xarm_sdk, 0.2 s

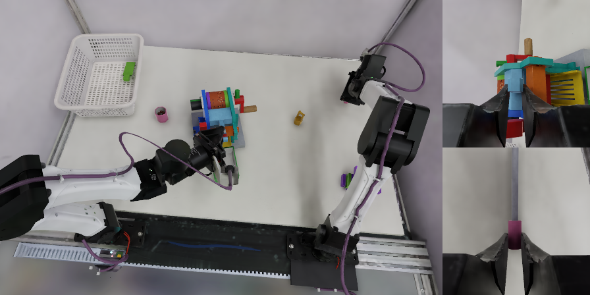R 530 -441 40, 63 -23 -74, -33 -94 1, 15. L 255 3 188, 65 -74 -18, -34 -7 -94, 14. Camera -122 -14 829, 46 2 -89, 7 -100 1
right.set_servo_cartesian([529.9, -441.1, 40.0, 179.4, -41.9, -18.8])
right.set_gripper_position(151)
left.set_servo_cartesian([255.2, 3.1, 187.7, -100.9, -17.1, -135.2])
left.set_gripper_position(139)

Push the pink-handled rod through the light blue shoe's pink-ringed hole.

right.set_servo_cartesian([526.5, -438.4, 60.6, 179.5, -42.7, -18.9])
right.set_gripper_position(0)
left.set_servo_cartesian([255.0, 3.1, 187.5, -100.9, -17.1, -135.3])
left.set_gripper_position(0)
